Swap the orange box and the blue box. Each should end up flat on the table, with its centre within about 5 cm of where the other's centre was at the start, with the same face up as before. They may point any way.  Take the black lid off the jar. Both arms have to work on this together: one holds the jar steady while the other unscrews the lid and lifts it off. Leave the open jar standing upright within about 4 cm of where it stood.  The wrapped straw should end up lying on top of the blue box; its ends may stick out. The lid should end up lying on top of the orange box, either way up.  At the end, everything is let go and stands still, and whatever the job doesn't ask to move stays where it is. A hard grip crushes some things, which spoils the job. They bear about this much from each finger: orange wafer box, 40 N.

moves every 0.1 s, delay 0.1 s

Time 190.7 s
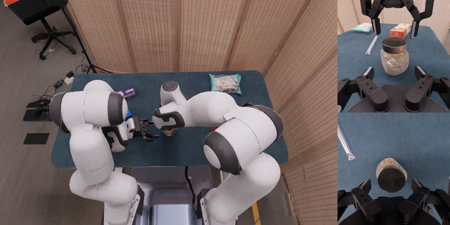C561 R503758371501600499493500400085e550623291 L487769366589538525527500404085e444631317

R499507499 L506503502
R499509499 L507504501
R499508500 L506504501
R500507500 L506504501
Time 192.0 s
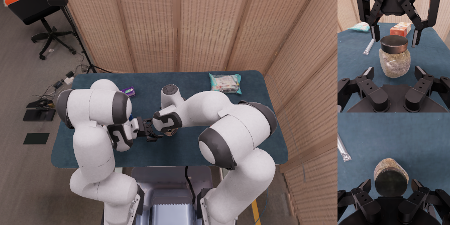C561 R503763371500600500493500400083e548625294 L491771368589538525527500404085e446633320

R501500500500500500460
R500500500500500500460
R500500500500500500460
R500500500500500500460
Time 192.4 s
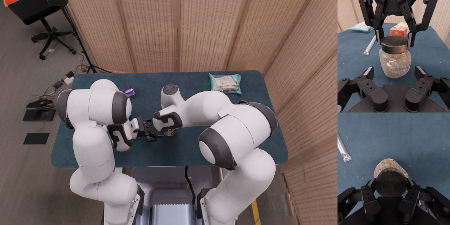C561 R503763371500600500493500400062e548625294 L491771368589538525527500404085e446633320

R500500500500500500460
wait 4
R500499500500507500490
R500499500500514500490
R500499500500527500490 L509503502
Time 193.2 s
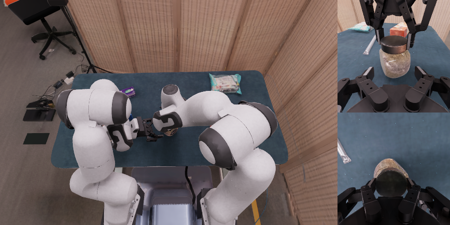C561 R503763371500600499485499401062e548625294 L491771368589538525527500404085e446633320

R500499500500539500490 L518506504
R500499500501523499490 L515506505
R499499499501504499490 L512507505
L510505505
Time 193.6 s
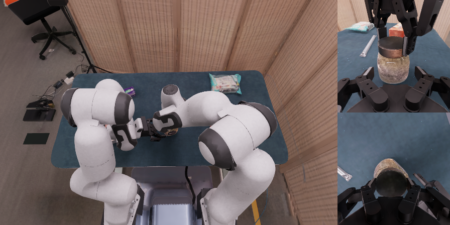C561 R503763370500600500451500413062e548625294 L496773369589538524526499404085e448634322

L514505504
L510505503
L506504503
L505503503
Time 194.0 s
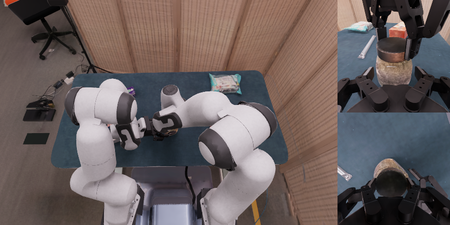C561 R503763370500600500451500413062e548625294 L500774370589538524527499404085e450635323

L508504503
L508504503
L507505503
L507504503
